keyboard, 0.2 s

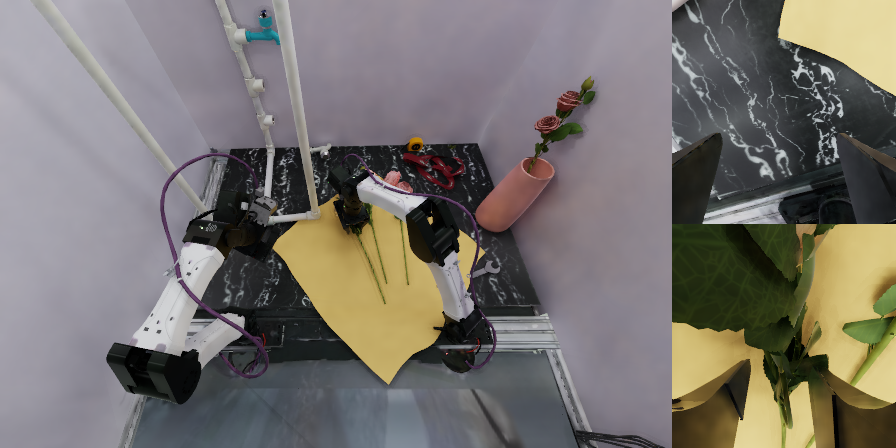R 42 819 468, -6 98 17, 94 0 35, 43. L -254 692 339, 7 87 48, 89 16 -43, 86. Camera 852, -2 86 51, 100 2 0

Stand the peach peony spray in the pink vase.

R> x43
